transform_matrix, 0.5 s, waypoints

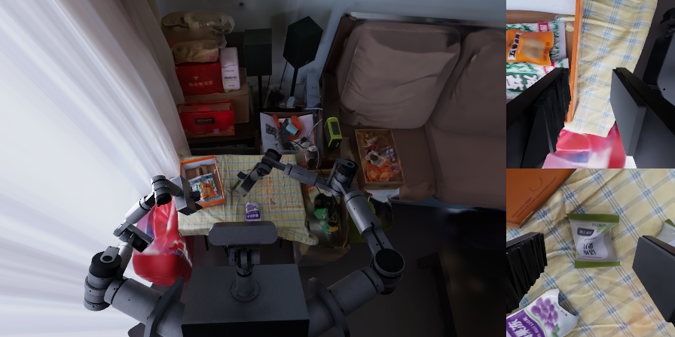R 499 9 83, 23 30 -92, 81 -59 1, 71. L 386 211 138, 8 -29 -95, -96 -28 0, 32. Camera -88 -15 1307, 48 -2 -88, -4 -100 0
right matrix: 0.542 0.807 0.235 0.499 0.749 -0.591 0.300 0.009 0.381 0.013 -0.925 0.083; gripper: 0.071
left matrix: 0.262 -0.961 0.085 0.386 -0.916 -0.276 -0.290 0.211 0.302 -0.001 -0.953 0.138; gripper: 0.032

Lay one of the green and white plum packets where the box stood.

right matrix: 0.504 0.842 0.192 0.507 0.787 -0.540 0.299 0.008 0.355 0.000 -0.935 0.062; gripper: 0.070
left matrix: 0.267 -0.960 0.081 0.386 -0.915 -0.279 -0.291 0.213 0.302 0.003 -0.953 0.136
